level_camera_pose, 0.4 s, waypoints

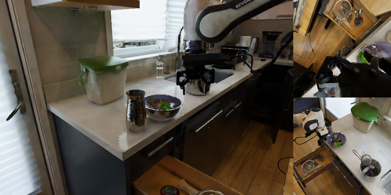R 195 254 707, 10 99 9, -99 9 7, 81. Camera 403, 0 36 93, 100 0 0
R549564427510599509401509507081

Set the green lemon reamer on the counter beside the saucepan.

R518572454506600503413504550078
